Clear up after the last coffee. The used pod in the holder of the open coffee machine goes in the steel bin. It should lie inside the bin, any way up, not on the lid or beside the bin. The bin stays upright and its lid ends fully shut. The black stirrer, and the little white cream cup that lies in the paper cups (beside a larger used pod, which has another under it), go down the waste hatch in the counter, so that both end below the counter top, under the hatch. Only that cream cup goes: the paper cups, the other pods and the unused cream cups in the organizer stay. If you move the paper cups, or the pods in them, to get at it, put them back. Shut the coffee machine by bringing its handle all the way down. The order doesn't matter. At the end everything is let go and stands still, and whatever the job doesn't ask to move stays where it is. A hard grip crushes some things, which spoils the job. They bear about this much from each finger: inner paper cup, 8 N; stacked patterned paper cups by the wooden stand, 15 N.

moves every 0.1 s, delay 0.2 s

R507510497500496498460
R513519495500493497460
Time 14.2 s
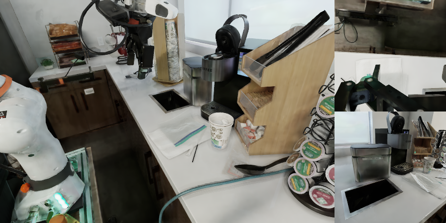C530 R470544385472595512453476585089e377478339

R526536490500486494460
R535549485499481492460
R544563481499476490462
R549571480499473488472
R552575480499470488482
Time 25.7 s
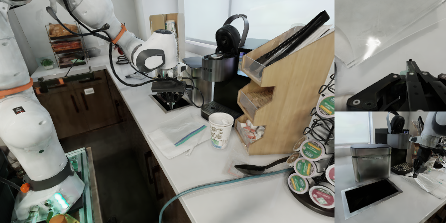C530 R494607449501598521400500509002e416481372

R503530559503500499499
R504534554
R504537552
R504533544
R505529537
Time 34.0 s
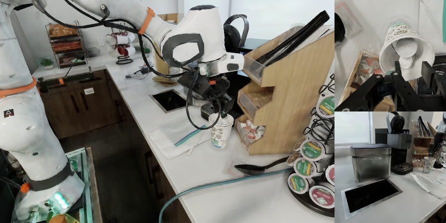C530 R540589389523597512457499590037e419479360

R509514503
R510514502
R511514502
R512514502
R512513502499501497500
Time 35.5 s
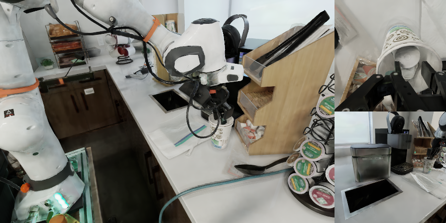C530 R541597390522597511459499591037e424481363

R511510502
R511507502
R511505502
R511505502
R510505501
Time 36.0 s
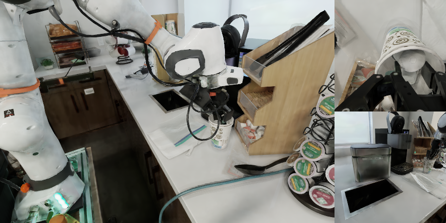C530 R541599390522597511459499591037e425482364

R508504500
R506502499
R504500498
R501498499
R500498500
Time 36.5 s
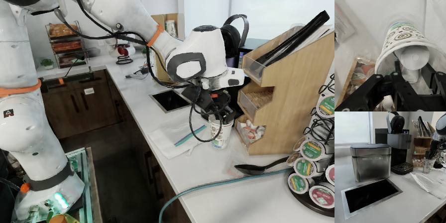C530 R544601390524597511459500591037e427483365

R498499500
R498499500
R498499500
R498499500
R498499500
R498499500
R498499500
R498499500
R498499500
R498499500
R498499500
R498499500
R498499500
R498499500
R497500500500499501464
R497500500500499501464
R498500500500500501467
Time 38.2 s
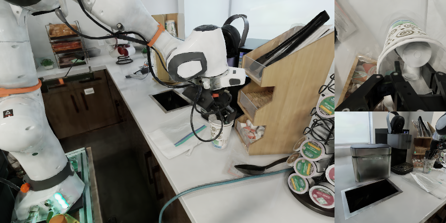C530 R544600390524596511459500591028e427483365

R499500500500500500477
R499500500500500500483
R499501499500500500483
R499501499500500500483
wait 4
R500493500
R500486500
R500479500
R500474499
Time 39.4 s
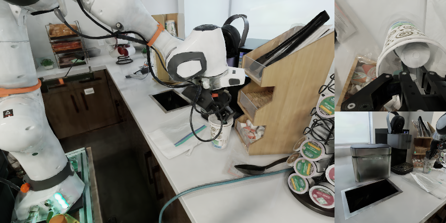C530 R544599390524596511458500591018e426482365

R501466498
R502459497
R504460497
R504464496498502500490
R504477496498503500490
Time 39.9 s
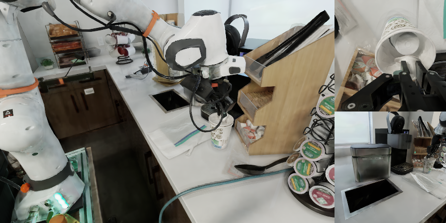C530 R543588391524596513456498590018e421480362

R505489496497503500490
R505497496497503501490
R506501497497503501490
R506501497497503500490
R507500497497503500490
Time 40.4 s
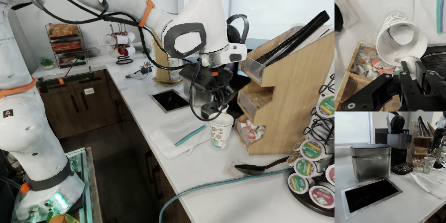C530 R542582391524596514456498590018e418479359

R507500498497503500490
R506501499
R505502500
R503503501
R501502502
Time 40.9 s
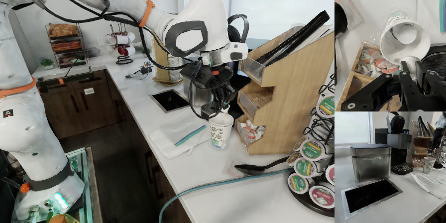C530 R543582390524596511458500591018e419479360

hold
hold
hold
hold
hold
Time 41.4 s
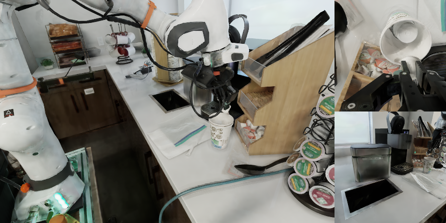C530 R544582390524597510459501591017e419479360

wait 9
R489497507
R479496515
R462494530
R448493541
R439496556501497501490
R435499566501494501490
R440507573500490502490
